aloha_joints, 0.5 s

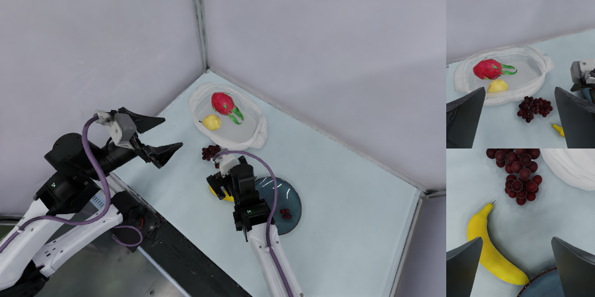R joints 50 109 75 -8 -9 -16, 307 92 102, 35 67 -65, 92 -37 12, 87. L joints -2 30 41 -12 15 5, 254 264 323, 96 -28 0, -28 -96 -6, 88. Camera 149 1 751, 33 25 -91, 60 -80 0
[-0.027, 0.515, 0.711, -0.211, 0.264, 0.079, 1.00, 0.871, 1.901, 1.312, -0.136, -0.164, -0.285, 0.99]

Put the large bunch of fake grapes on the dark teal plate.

[-0.027, 0.515, 0.711, -0.211, 0.264, 0.079, 1.00, 0.871, 1.901, 1.345, -0.116, -0.160, -0.287, 1.00]
